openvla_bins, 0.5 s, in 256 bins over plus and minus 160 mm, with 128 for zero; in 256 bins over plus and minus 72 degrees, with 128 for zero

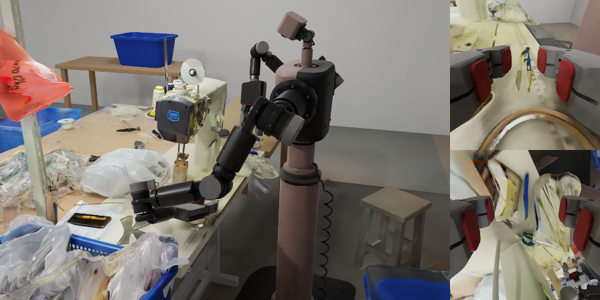R 129 -80 2371, -7 100 -3, 60 1 -80, 106. L -63 208 1844, 45 -1 89, 88 20 -44, 47. Camera 847, 0 -94 -34

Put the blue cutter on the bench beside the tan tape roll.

128 128 128 128 128 128 255 128 129 129 129 127 127 45
